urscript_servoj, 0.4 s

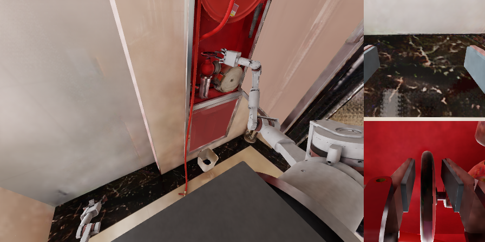R joints 154 -52 -72 -56 60 56 44, 852 -718 1253, 100 7 0, 0 0 -100, 28. L joints -92 -98 85 -50 29 5 -19, 641 405 416, 74 2 -68, 0 -100 -2, 78. Torso joints 490. Base. Head -29 41. Camera 102 -27 1452, 66 -35 -66, -47 -88 0
servoj([2.6826, -0.9087, -1.2498, -0.9714, 1.0399, 0.9730, 0.7679]) # right
rq_move(164) # right
servoj([-1.6029, -1.7029, 1.4773, -0.8811, 0.5017, 0.0872, -0.3279]) # left
rq_move(0) # left
set_torso([0.490])
set_base([0.000, 0.000, 0.0000])
set_head([-0.4983, 0.7194])

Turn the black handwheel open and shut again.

servoj([2.8763, -0.8537, -1.2320, -0.6004, 1.2158, 1.1514, 0.4376]) # right
rq_move(255) # right
set_base([0.000, 0.000, -0.0001])
set_head([-0.4968, 0.7208])
